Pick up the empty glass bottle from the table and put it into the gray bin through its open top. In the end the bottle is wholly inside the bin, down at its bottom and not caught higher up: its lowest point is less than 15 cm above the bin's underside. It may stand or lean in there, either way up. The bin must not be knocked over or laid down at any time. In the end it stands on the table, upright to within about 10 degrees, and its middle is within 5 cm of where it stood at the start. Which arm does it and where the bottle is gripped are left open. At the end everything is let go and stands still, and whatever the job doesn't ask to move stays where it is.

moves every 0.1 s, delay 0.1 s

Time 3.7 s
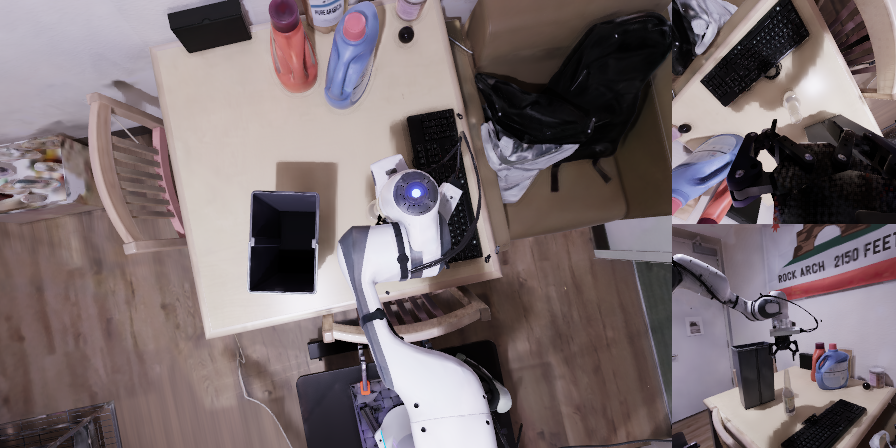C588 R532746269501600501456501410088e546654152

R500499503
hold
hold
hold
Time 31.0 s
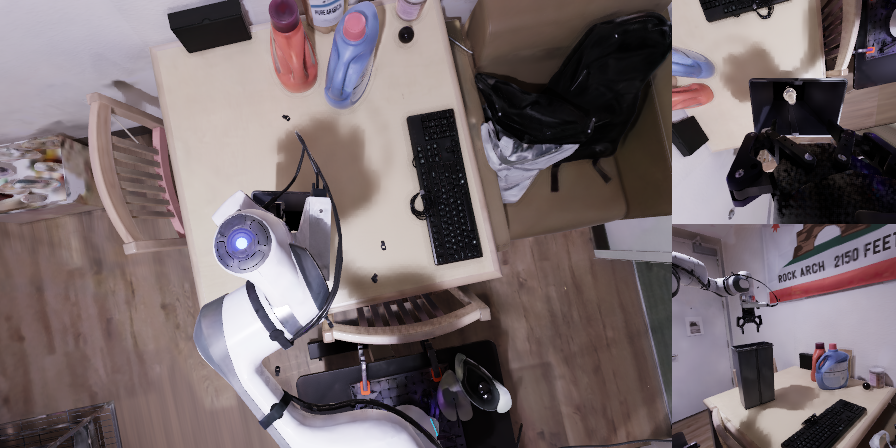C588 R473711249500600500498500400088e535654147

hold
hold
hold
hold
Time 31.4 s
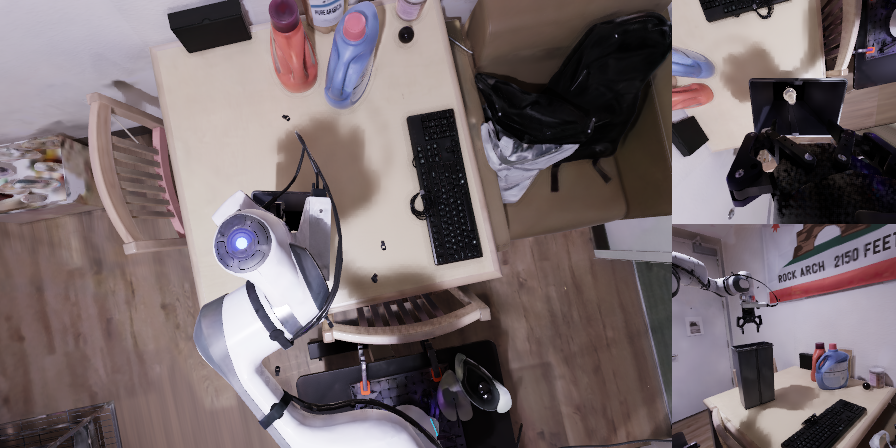C588 R473711249500600500498500400088e535654147

hold
hold
hold
hold
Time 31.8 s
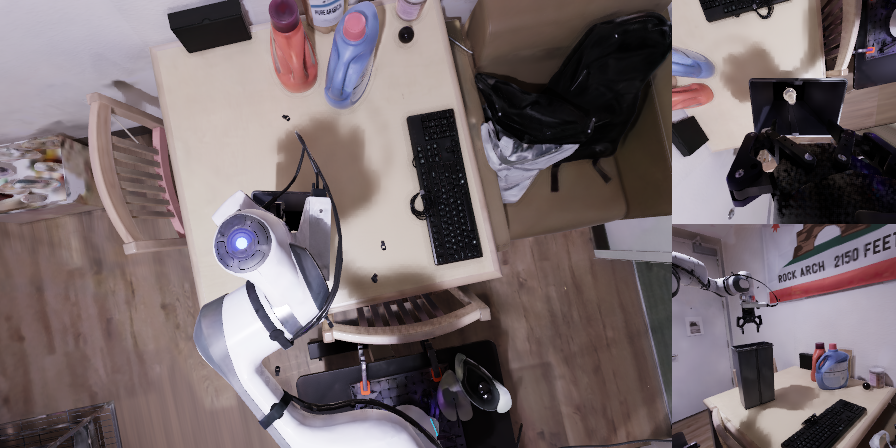C588 R473711249500600500498500400088e535654147

hold
hold
hold
hold
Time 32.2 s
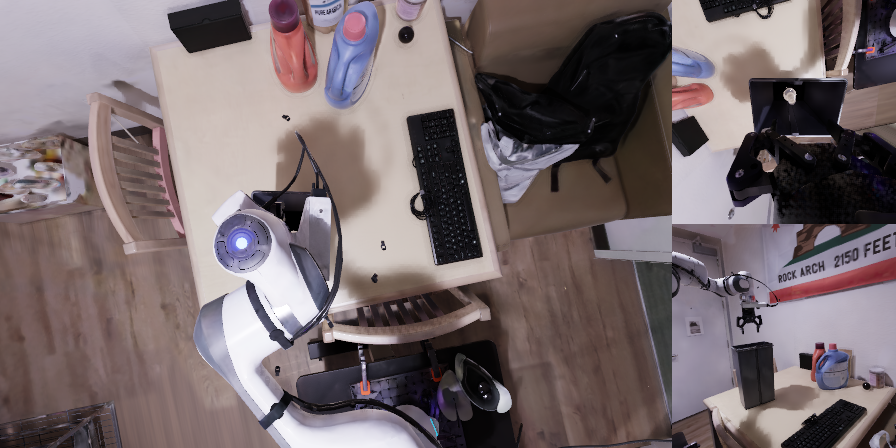C588 R473711249500600500498500400088e535654147

done
